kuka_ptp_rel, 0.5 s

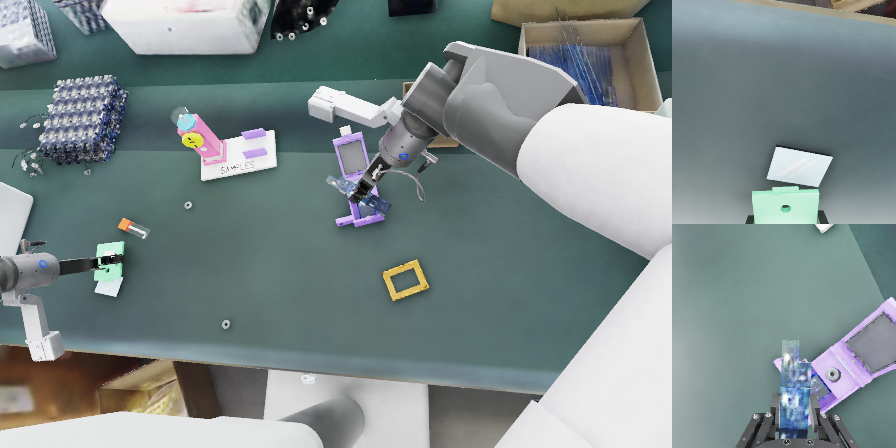R joints 96 40 -124 -81 78 35 40, 439 -108 102, -7 47 -88, 86 -41 -30, 26. L joints -25 95 62 -111 71 -29 -26, 317 428 41, 34 4 -94, -12 99 0, 59. Camera 152 -204 737, 33 19 -92, 6 -98 -18

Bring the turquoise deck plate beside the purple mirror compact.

R: PTP_REL {A1 -4.06, A2 -0.49, A3 3.77, A4 14.14, A5 -3.33, A6 -2.28, A7 7.30}
R: GRIP(14.4)
L: PTP_REL {A1 -0.33, A2 -4.39, A3 -1.08, A4 -5.73, A5 8.60, A6 -5.29, A7 -0.09}
L: GRIP(47.5)
